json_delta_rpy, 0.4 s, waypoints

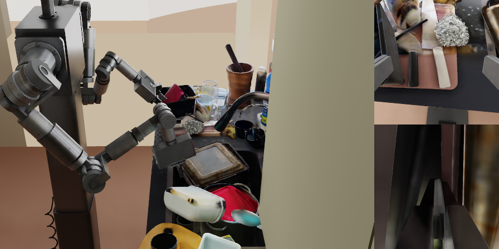R 475 -171 2, 23 7 -97, 93 27 24, 0. L 403 150 151, 69 6 -72, 8 -100 0, 80. Camera 486 -1777 1131, 1 87 -49, 100 -1 0

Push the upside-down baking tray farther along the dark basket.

{"right": {"position": {"x": 5.0, "y": 3.2, "z": 1.1}, "rotation": {"roll": -0.1, "pitch": -0.3, "yaw": 0.3}}, "left": {"position": {"x": 1.5, "y": 2.1, "z": -0.4}, "rotation": {"roll": -0.1, "pitch": -0.2, "yaw": 0.0}}}
